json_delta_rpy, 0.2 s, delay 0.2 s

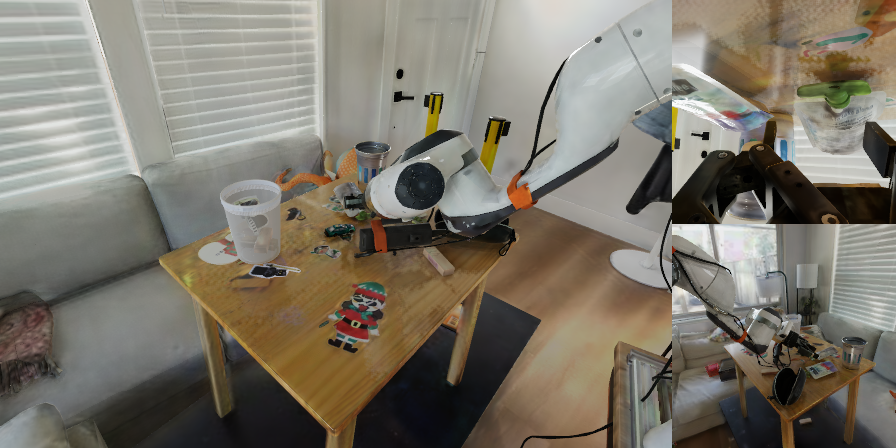R 695 -69 41, 59 -61 -53, 71 71 -2, 66. Camera 326 588 444, 49 -70 -53, -82 -58 0

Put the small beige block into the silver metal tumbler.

{"arm": {"position": {"x": -19.7, "y": 14.5, "z": 15.8}, "rotation": {"roll": 1.2, "pitch": 0.9, "yaw": 1.0}}}
